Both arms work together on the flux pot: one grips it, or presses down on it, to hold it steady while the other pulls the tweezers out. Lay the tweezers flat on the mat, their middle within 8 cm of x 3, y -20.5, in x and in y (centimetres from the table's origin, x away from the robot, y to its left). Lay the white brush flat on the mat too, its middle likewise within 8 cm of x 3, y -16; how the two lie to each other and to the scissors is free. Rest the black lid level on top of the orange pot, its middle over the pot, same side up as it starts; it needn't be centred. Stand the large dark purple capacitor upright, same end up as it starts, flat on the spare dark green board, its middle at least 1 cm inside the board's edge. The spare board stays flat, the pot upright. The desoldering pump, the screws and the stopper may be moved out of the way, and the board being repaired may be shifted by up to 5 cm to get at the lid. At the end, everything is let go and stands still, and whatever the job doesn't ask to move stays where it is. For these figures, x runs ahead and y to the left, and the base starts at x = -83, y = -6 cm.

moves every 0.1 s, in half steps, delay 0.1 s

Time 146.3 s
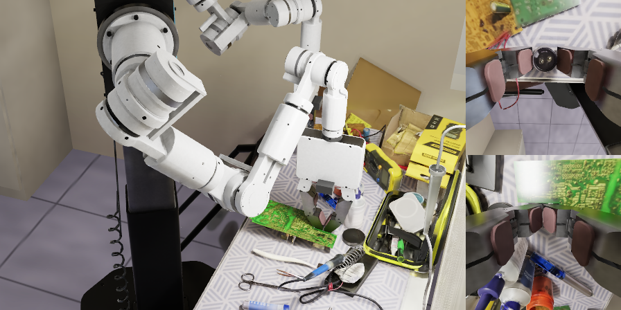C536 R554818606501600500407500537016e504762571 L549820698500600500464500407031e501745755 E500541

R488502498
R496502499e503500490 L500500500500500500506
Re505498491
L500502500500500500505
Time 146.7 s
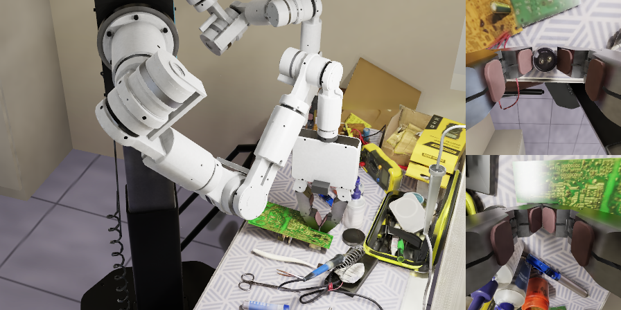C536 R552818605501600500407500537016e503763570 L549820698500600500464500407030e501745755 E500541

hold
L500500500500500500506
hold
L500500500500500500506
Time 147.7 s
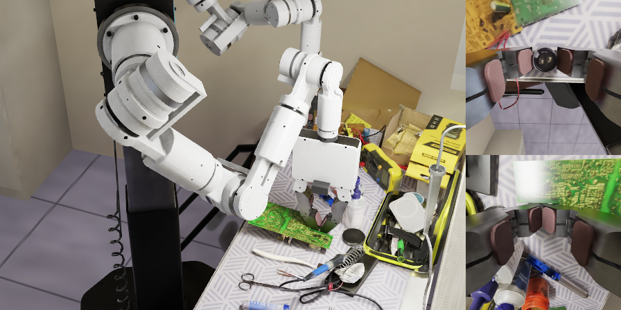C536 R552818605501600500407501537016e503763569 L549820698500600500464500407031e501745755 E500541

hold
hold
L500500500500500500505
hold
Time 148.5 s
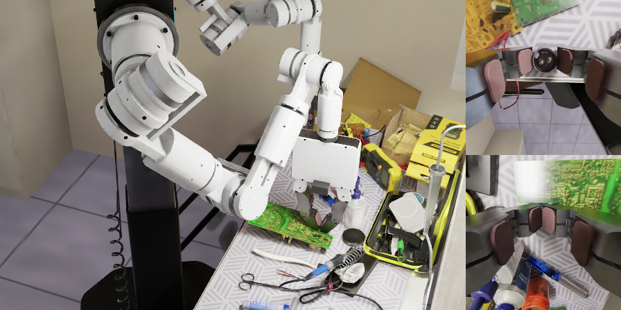C536 R552818605501600500407501537016e503763569 L549820698500600500464500407030e501745755 E500541

hold
L500500500500500500505
hold
L500500500500500500505
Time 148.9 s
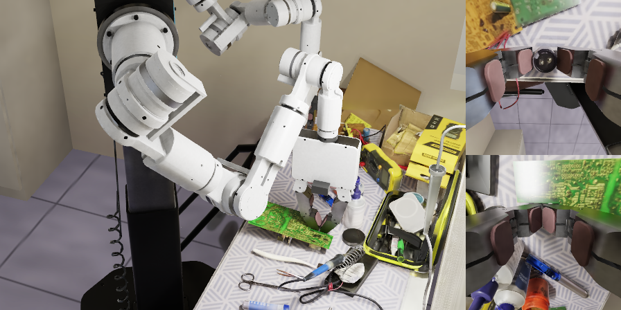C536 R552818605501600500407501537016e503763569 L549820698500600500464500407030e501745755 E500541

hold
L500500500500500500506
hold
L500502500500500500505
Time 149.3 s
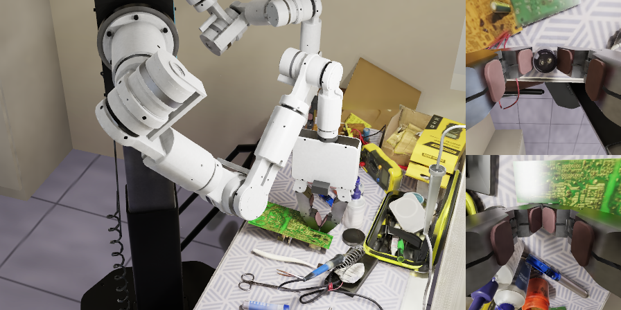C536 R552818605501600500407501537016e503763569 L549820698500600500464500407031e501745755 E500541

hold
L500500500500500500507
hold
L500500500500500500505
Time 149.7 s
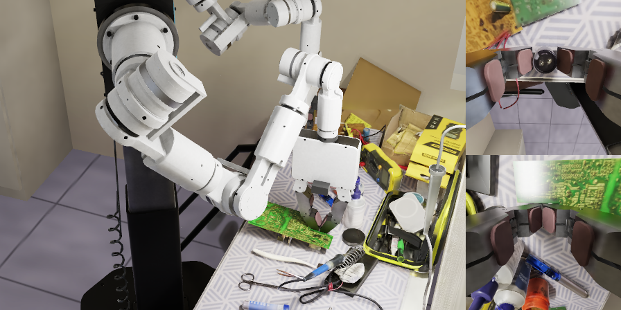C536 R552818605501600500407501537016e503763569 L549820698500600500464500407031e501745755 E500541

hold
R512498500 L500494500500500500505
R526496501 L502488500500500500505
R553490499 L504476499
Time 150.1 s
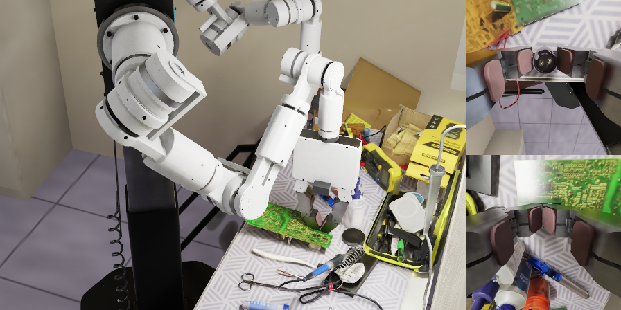C536 R553818605500600500407500537016e505762569 L549820698500600500464500407031e502745755 E500541

R575486500e559456482 L506466497
R577490494e558456473 L532468490500500500505
R573496485 L555478483500500500505
R552504487 L574488477
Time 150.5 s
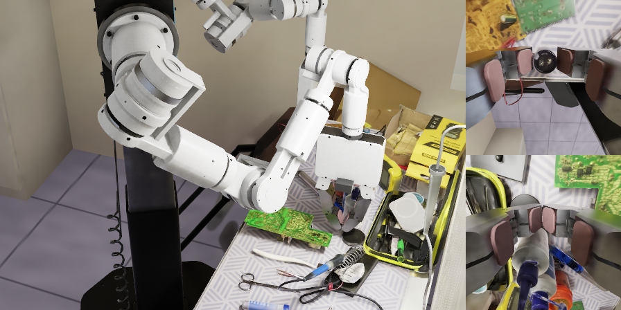C536 R567816605500600500407500537016e514755566 L553814697499600500464500407031e505739752 E500541

R536512491 L587494471
R517516494 L578498474
R504518499 L565504482
R500512500 L542516487e516456484
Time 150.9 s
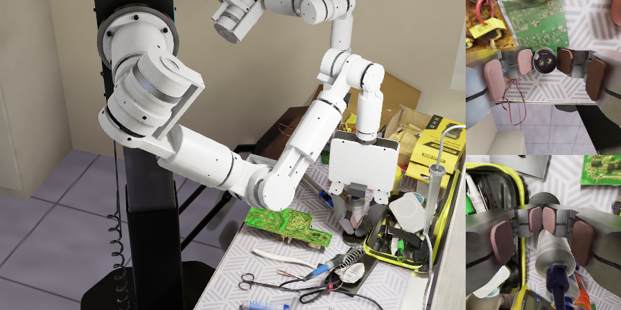C536 R574818603500600500407500537016e517753564 L569814691500600500464500407031e511727744 E500541

Re506496487 L519524494e508480499
Re508494485 L510520501
L502516500
L500508500500500500516
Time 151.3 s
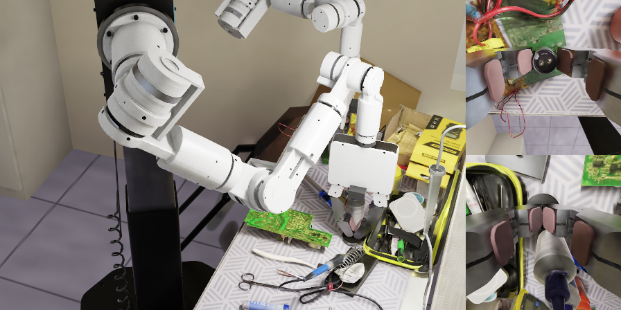C536 R573820603500600500407500537016e517753562 L574818689500600500464500407031e513722742 E500541

L500502502500500500516
L500500500500500500517
L500500500500500500520
L500486500
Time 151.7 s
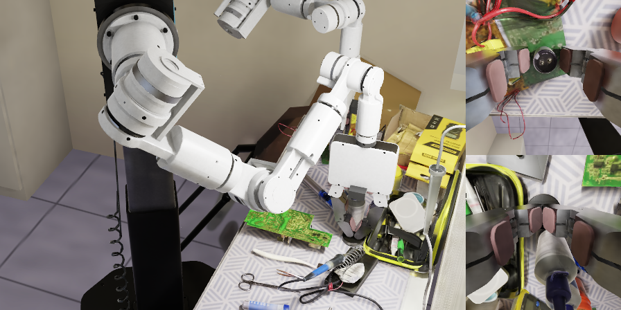C536 R573820603500600500407500537016e517753562 L574818689500600500464500407057e513722742 E500541

L500474500
L498456502500500500540
L497440504500500498540
Re505494491 L487432519500500498517
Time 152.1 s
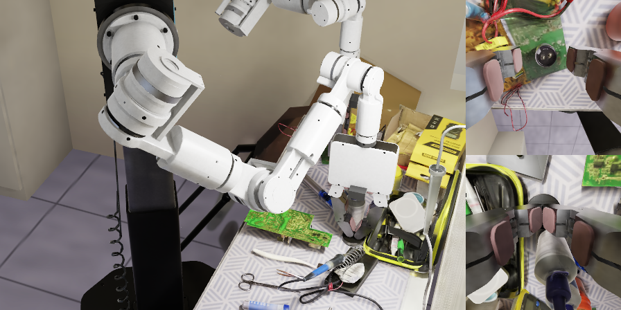C536 R573820603500600500407500537016e517753562 L573812690500600500464500407090e514720743 E500541

Re508494489 L475428533500500500506e510490544
L467438550e506502561
L459448565
L454462575
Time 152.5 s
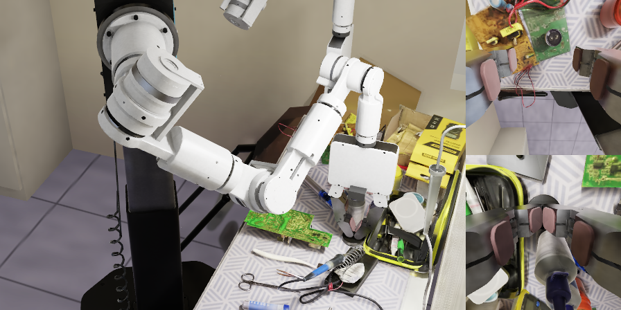C536 R573820602500600500407500537016e518752561 L568797698500600500463500407101e515719751 E500541

L452470578
L449476582
L449476580
L454476575
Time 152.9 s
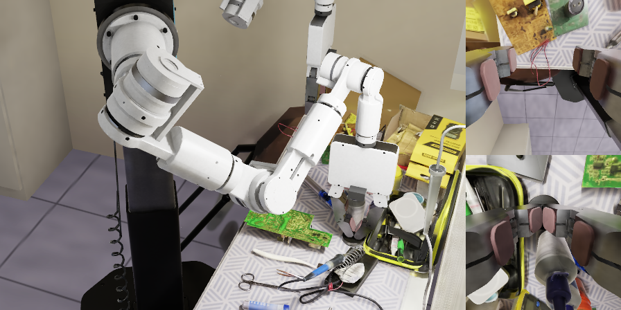C536 R573820602500600500407500537016e518752560 L557790714500600500463500407101e512725765 E500541

L456478573
L469486550
L482492530
L490496515
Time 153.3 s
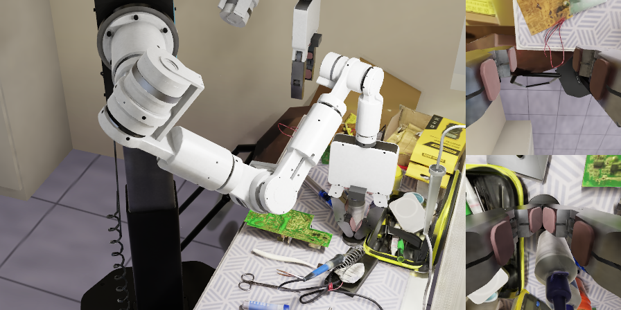C536 R573820603500600500407500537016e518752560 L549786727500600500463500407101e509729775 E500541

L498498502
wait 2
R500502500
R500504500
R500504500
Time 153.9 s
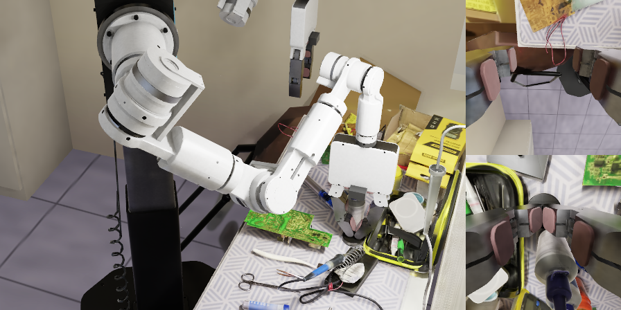C536 R574820603500600500407500537016e518752561 L548786729500600500464500407101e509729776 E500541

R500506500
R500506500
hold
R500502500
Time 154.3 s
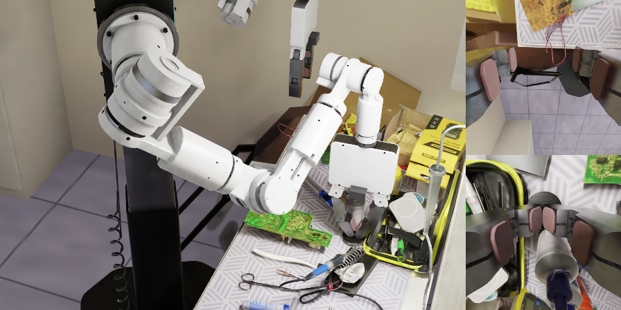C536 R574821603500600500407500537016e518752560 L548786729500600500464500407101e509729776 E500541

R500504500
R500504500
R500504500
R500504500
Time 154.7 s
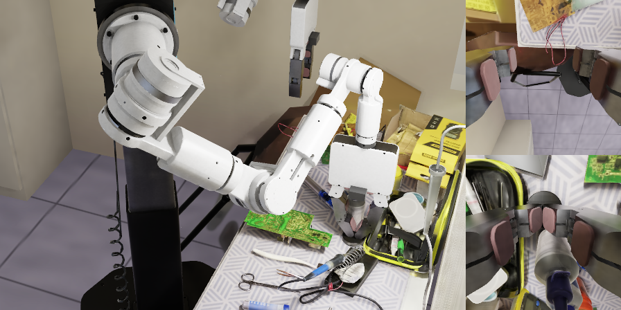C536 R574821604500600500407500537016e518753560 L548786729500600500464500407101e509729776 E500541

R498504500
hold
R500500500
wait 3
R500502500
hold
R488502500
R476502501
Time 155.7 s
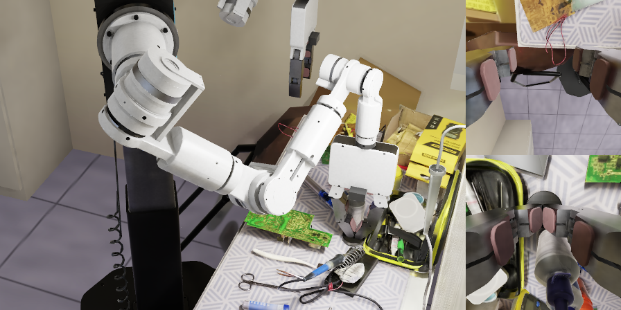C536 R574821604501600500407501537016e517753560 L548786729500600500464500407101e509729776 E500541

R480502501
R482502502
R475502503
R471502504
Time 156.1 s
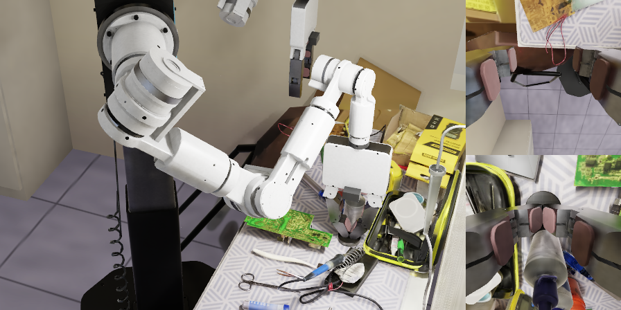C536 R570821604501600500407501537016e515755560 L548786729500600500464500407101e509729776 E500541

R477502503
R477500503
R471500502
R471502502
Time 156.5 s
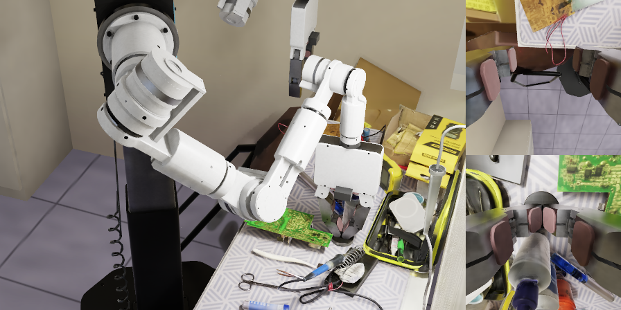C536 R565821604501600500407501537016e513758560 L548786729500600500464500407101e508729776 E500541

R484502502
R494494501
R498486500
R508486501500508500500e512490498
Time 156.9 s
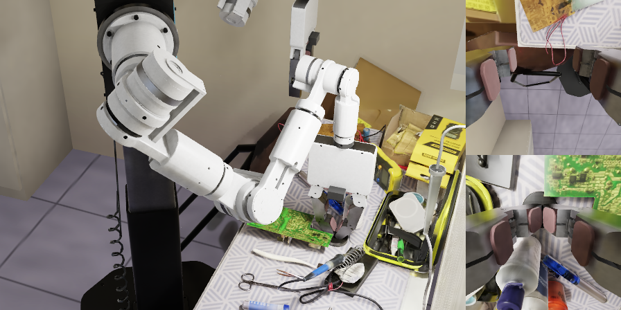C536 R561821604501600500407501537016e511759560 L548786729500600500464500407101e508729776 E500541

R514490502500516500500e512490498
R514492500500518500500
R514494498500516500500
R510496501500510500500
